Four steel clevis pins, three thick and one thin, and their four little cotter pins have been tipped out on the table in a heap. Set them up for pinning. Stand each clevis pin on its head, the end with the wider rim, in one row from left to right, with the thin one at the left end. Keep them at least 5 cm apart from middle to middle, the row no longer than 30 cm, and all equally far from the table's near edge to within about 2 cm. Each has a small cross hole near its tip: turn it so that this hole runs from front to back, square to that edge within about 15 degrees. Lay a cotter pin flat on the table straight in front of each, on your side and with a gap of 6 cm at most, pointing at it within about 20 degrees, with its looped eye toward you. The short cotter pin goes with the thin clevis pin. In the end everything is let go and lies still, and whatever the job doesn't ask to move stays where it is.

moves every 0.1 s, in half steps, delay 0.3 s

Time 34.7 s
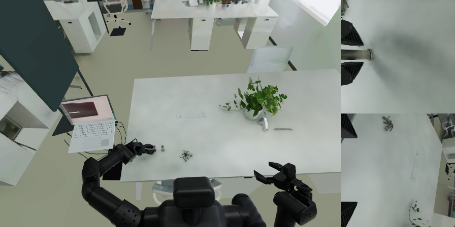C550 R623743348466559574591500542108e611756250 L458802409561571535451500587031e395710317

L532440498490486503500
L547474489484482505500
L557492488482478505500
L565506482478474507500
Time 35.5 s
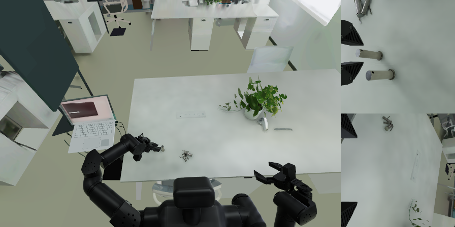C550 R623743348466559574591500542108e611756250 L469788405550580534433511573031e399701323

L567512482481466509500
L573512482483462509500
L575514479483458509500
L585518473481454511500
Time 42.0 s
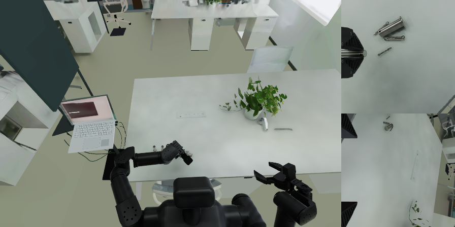C550 R623743348466559574591500542108e611756250 L502794395501591542430531436013e425722338

L420500507519454453490
L428500504515460453490
L430500504513464457490
L434496508514466459490
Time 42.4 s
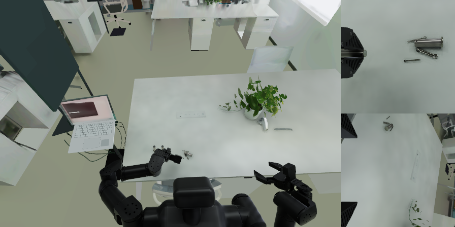C550 R623743348466559574591500542108e611756250 L485792398511580559470560425013e408732322

L436498508512468459490
L438498510512472459490
L434498510512474459490e465492420
L427498512509472455490e465480424
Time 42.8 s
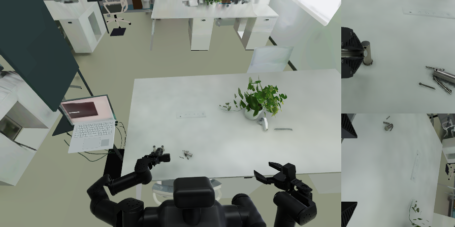C550 R623743348466559574591500542108e611756250 L473792400517570570506570429013e398738305

L421498515509472451490
L421500513509474451490
L419506511507476453490
L421504511507478449490
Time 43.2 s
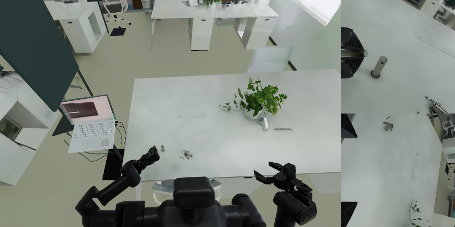C550 R623743348466559574591500542108e611756250 L460790403525555580546566441013e391737287

L419506511507480447490
L411508511507480443490
L409508512506482438490
L415514511505486444490
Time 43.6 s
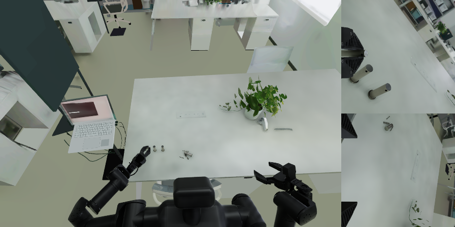C550 R623743348466559574591500542108e611756250 L446788406530539587576545454013e389736277

L425522511503488452490
L452532509502492470490
L474540508503496486490
L492536502
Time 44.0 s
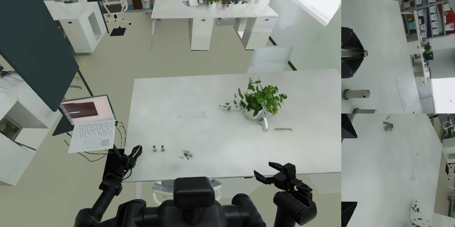C550 R623743348466559574591500542108e611756250 L433788408534523591592514462013e394744272

L496532500
L500520500
L502514500
L504508498
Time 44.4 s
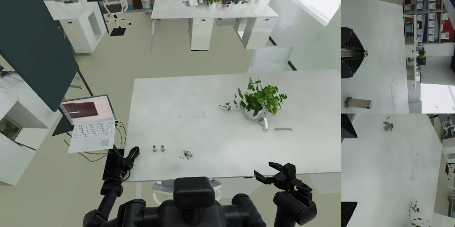C550 R623743348466559574591500542108e611756250 L426795409534516592594500465013e401753273

L504506498
L504506498498500502514
L504506498
L504504498500500500511
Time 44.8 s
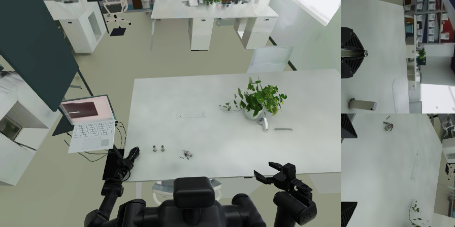C550 R623743348466559574591500542108e611756250 L426797409534516593594500465013e403754274

L502506498
L502506498
L502504498
L502504498
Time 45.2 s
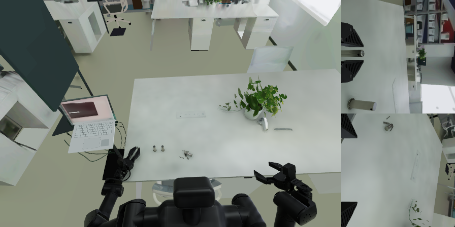C550 R623743348466559574591500542108e611756250 L426797409534517593594500466025e403754274

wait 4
L500488500
L500478500
L502450502498502498500
L506432502
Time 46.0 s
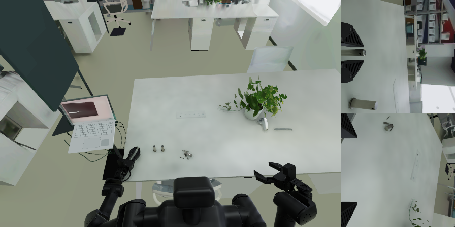C550 R623743348466559574591500542108e611756250 L426798409534517593594500466025e402754274

L528432500487504489500
L550450495475506478500
L572460494466510470505
L584470493458510467505
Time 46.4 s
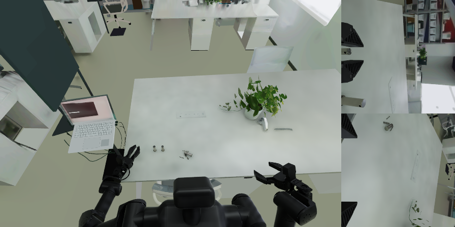C550 R623743348466559574591500542108e611756250 L427790409534518592594499465025e398749272

L588474495456508467506
L588470497456506469500
L584476497454502471505
L584480499454502473500
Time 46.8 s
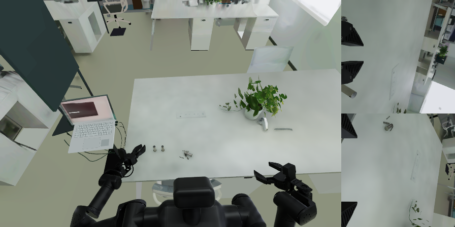C550 R623743348466559574591500542108e611756250 L442784407545536582588465467029e391740274

L584486499454500477505
L576488501455498479500
L576490499455496479505
L572494500455496483500
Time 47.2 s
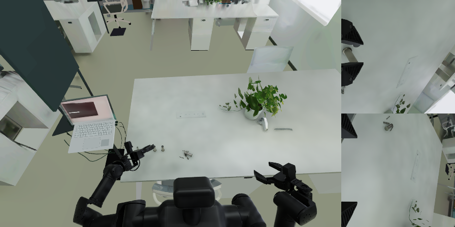C550 R623743348466559574591500542108e611756250 L459782405555552566577438484034e393741284

L576498497453494485500
L576502499451492487500
L582506497447490487500
L586508497445490489500
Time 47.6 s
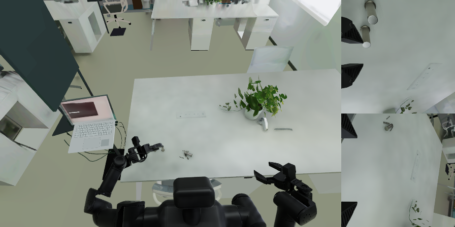C550 R623743348466559574591500542108e611756250 L472782404561562549568427508038e399746295

L594514494441488492500
L596518494438484494500
L598520494438484498500
L598522494438484502500
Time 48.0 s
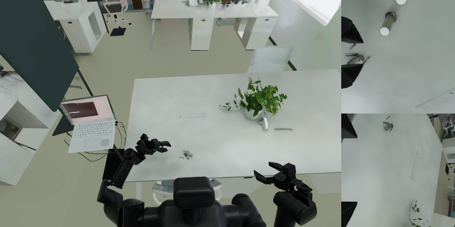C550 R623743348466559574591500542108e611756250 L488784403564572527560432542039e411751307

L598526494438482508500e591470579
L596530494437482512500e595454580
L572526498451488513500
L556522499463490510500
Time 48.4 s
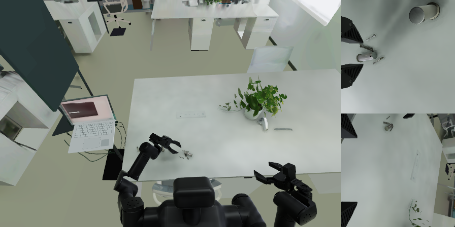C550 R623743348466559574591500542108e611756250 L511791400563578496550464579039e432752322

L528516502476492507500
L518506501488496505500e521474521
L504500502e501482512
L498500504
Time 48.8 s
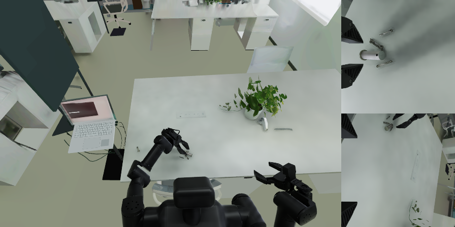C550 R623743348466559574591500542108e611756250 L524796399558578476544494589039e448745334

L498498504
hold
L502496502
hold
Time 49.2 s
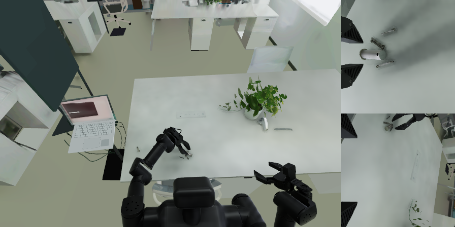C550 R623743348466559574591500542108e611756250 L526797399557578473543500590039e451742336

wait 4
L502506500500502500494
L506512500500504500494
L504522500
L500528500
L496530498
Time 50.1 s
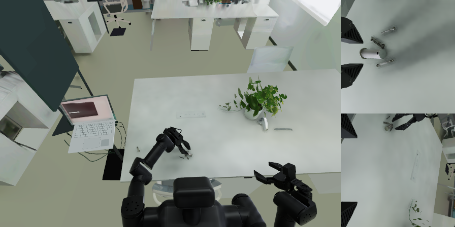C550 R623743348466559574591500542108e611756250 L527797399557578473543500590038e451742336

L498532496
L500526498
L498520498
L498512498500500502492
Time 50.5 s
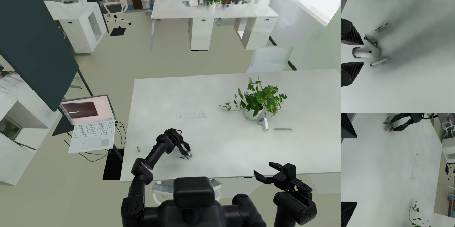C550 R623743348466559574591500542108e611756250 L527802399557578472544499590034e453742336

L498510500500500502492
L500508498500500500491
L498506500500500500494
L498504500500500500474
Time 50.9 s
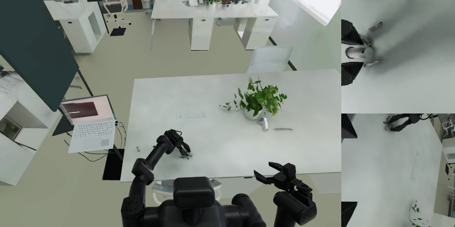C550 R623743348466559574591500542108e611756250 L527806399557578472544500590030e454742336

L498502500500498500476
L498500500500500500482
L498500500500500500482
L498500500500500500482
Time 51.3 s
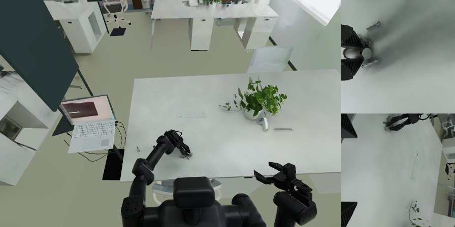C550 R623743348466559574591500542108e611756250 L527806399557578472544500590019e455742336

L498494500
L498490500
L500478500
L502468500
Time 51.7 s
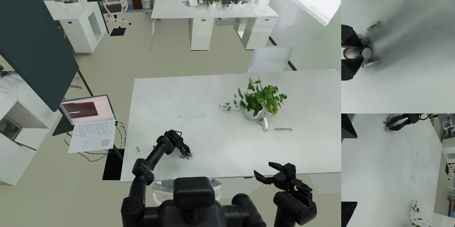C550 R623743348466559574591500542108e611756250 L527806399557578472545500590019e454742336

L502464502
L502466502
L502474502
L502482502
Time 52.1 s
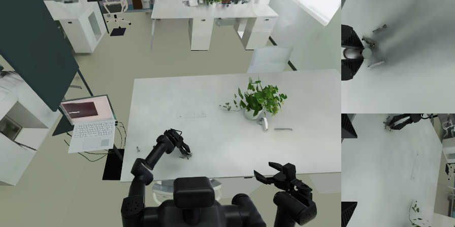C550 R623743348466559574591500542108e611756250 L527802399556578472545500590019e453742336

L500488502
L500492502
L500494502
L502496502
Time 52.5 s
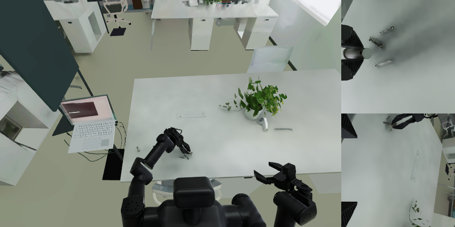C550 R623743348466559574591500542108e611756250 L527799399556578472545500590019e452741336

L502496502
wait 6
L494494500502500502490
L490490501506500502490
L474476502516504503490
L460466502522506503490
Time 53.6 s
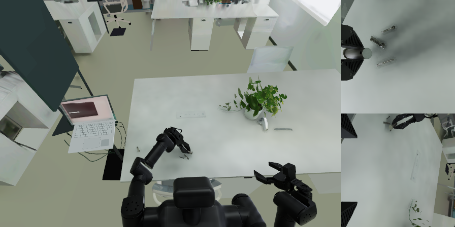C550 R623743348466559574591500542108e611756250 L527797399557578472545499590019e451741336

L440448506536510506490
L424436507547514509490
L410430509555518515490e380476471
L402432510561520518490e376462466
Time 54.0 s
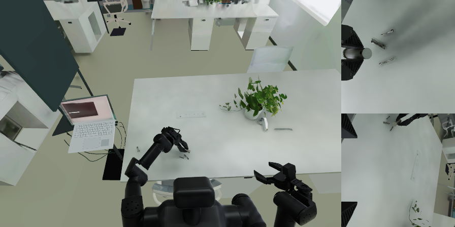C550 R623743348466559574591500542108e611756250 L521791400554582481548488587019e442742334

L390446507564524526490
L388458505564526532490
L386480505560524536490
L384496505559524541490e408454430
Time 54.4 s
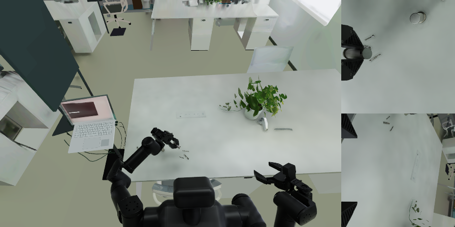C550 R623743348466559574591500542108e611756250 L501777404544589511561462570019e419738327

L388518503551522543490e422458429
L394530500547520545490
L406544500541518544490
L412556495533514542490
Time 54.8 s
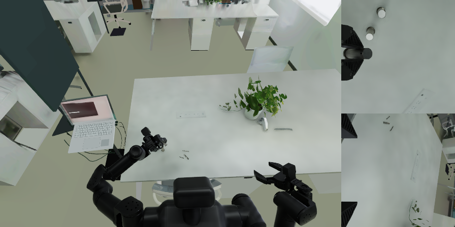C550 R623743348466559574591500542108e611756250 L476772407524585546582456538019e400730314

L418564497529512540490
L422568497527510540490
L434574496520506535490
L444578495516504529490
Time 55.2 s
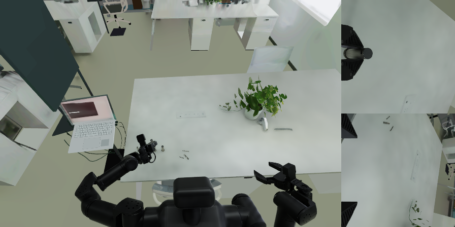C550 R623743348466559574591500542108e611756250 L456779409505572569596477516019e391726302

L464572494509502517490
L482568493502500508490
L494548496
L498536496
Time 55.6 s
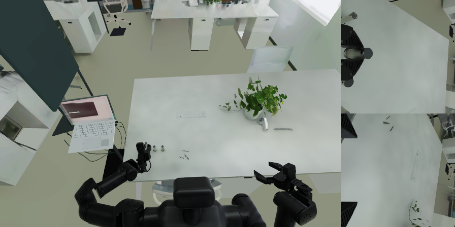C550 R623743348466559574591500542108e611756250 L444792410493560580599498510019e389728297

L500522498
L500514498
L498508498
L500506498
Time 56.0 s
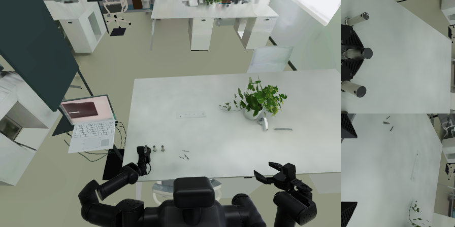C550 R623743348466559574591500542108e611756250 L442800410492559580599500510019e391732297

L500504498500500500514
L500504498
L500504498500500500511
L500504498
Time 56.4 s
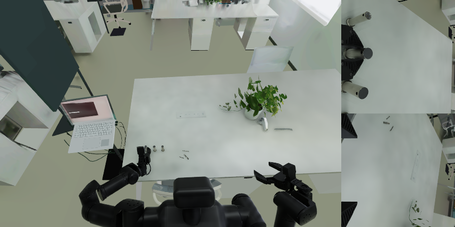C550 R623743348466559574591500542108e611756250 L442802410492559580599500510020e391733297

L500504496
L500504498
hold
hold
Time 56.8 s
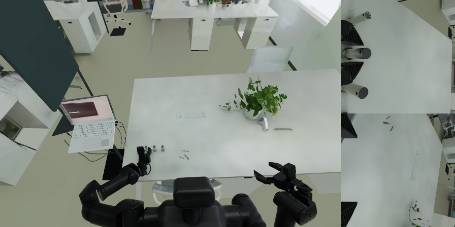C550 R623743348466559574591500542108e611756250 L442802410492559580599500510031e391733297

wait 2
L500486500
L500474500
L500440502500500502500
L502412502
L516414505496510506500
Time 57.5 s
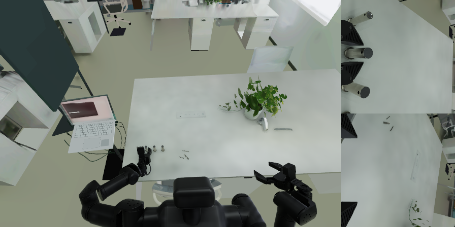C550 R623743348466559574591500542108e611756250 L442802409492559580600500510031e391733297

L530436500491516513500
L542466497485522521500
L552488497481528525500
L562500494478534525500
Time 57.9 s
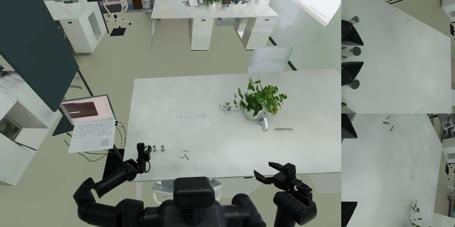C550 R623743348466559574591500542108e611756250 L444789408493563578600505506031e389726298

L562504492476538528500
L568506492476542528500
L570506492476544528500
L576508491474550526500
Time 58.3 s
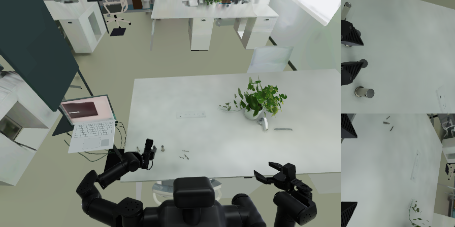C550 R623743348466559574591500542108e611756250 L456789405497574568596522481031e393725307

L579510489472554526500
L568506494477550521500
L560506494481544517500
L548506493483538513500
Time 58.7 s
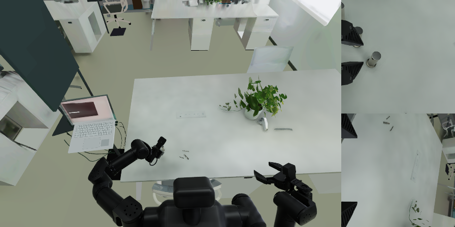C550 R623743348466559574591500542108e611756250 L470792402502584554580530449031e402723322

L546506491485536511500
L538506494487532511500e538440534
L540506492489532509500e540438532
L538506498489536509500
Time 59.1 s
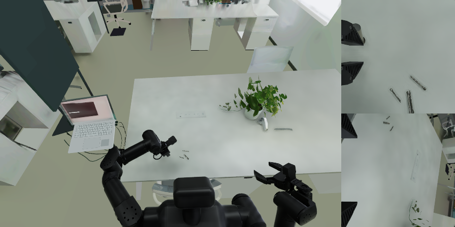C550 R623743348466559574591500542108e611756250 L484795399507592537554528421031e416717335

L542510493486538507500
L550510491484544507500
L551512489484548505500
L558514490484552503500
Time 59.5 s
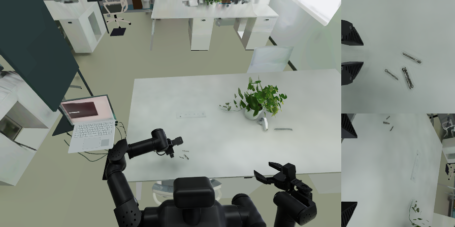C550 R623743348466559574591500542108e611756250 L494797397511597523527520406031e425706342

L559516488482552501500
L552514493486544499500
L542510497490536499500
L526510498492524498500
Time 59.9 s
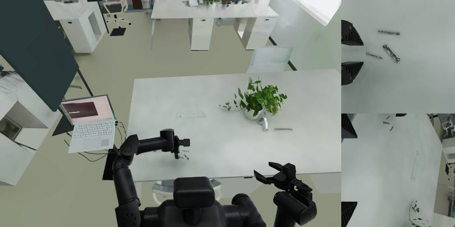C550 R623743348466559574591500542108e611756250 L508799393515599506490507401031e437700346

L518506499496514498500
L504504502
Le498510500
Le496510498
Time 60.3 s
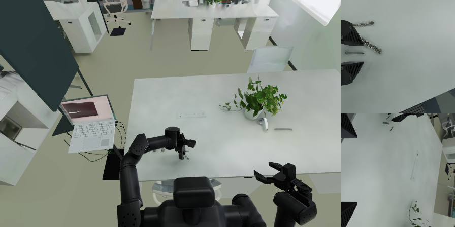C550 R623743348466559574591500542108e611756250 L516801392516599495466500406031e446702348

hold
hold
hold
hold
